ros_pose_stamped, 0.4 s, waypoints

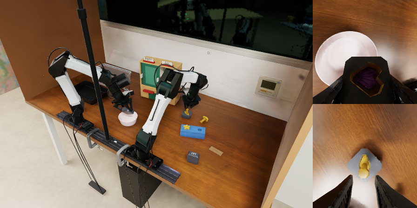R 456 -260 79, 11 22 -97, 84 -54 -3, 36. L 191 18 105, 17 -38 -91, 8 -92 40, 60. Camera -598 -742 901, 67 47 -57, 57 -82 -1
right_pose: {position: {x: 0.4558, y: -0.2597, z: 0.0791}, orientation: {x: -0.872, y: -0.473, z: -0.104, w: 0.072}}
right_gripper: {position: 0.0358}
left_pose: {position: {x: 0.1915, y: 0.0181, z: 0.1048}, orientation: {x: 0.975, y: 0.056, z: 0.078, w: 0.198}}
left_gripper: {position: 0.0602}

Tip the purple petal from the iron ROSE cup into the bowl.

right_pose: {position: {x: 0.4558, y: -0.2597, z: 0.0790}, orientation: {x: -0.872, y: -0.473, z: -0.104, w: 0.073}}
right_gripper: {position: 0.0361}
left_pose: {position: {x: 0.1860, y: 0.0231, z: 0.1072}, orientation: {x: 0.967, y: 0.118, z: 0.053, w: 0.221}}
left_gripper: {position: 0.0192}
